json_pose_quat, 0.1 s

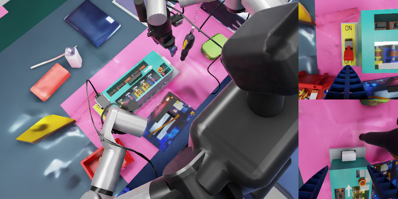R 415 -167 149, -12 -12 -98, -99 7 11, 88. L 358 199 109, 38 -2 -93, -5 -100 0, 0. Camera 62 298 1150, 23 -24 -94, -73 -69 0
{"right": {"position": [0.415, -0.167, 0.149], "rotation": [0.087, 0.682, -0.726, 0.003], "gripper": 0.088}, "left": {"position": [0.358, 0.199, 0.109], "rotation": [0.004, 0.981, -0.026, 0.193], "gripper": 0.000}}

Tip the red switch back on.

{"right": {"position": [0.428, -0.164, 0.181], "rotation": [0.082, 0.684, -0.724, 0.003], "gripper": 0.090}, "left": {"position": [0.367, 0.199, 0.083], "rotation": [0.003, 0.982, -0.027, 0.190]}}
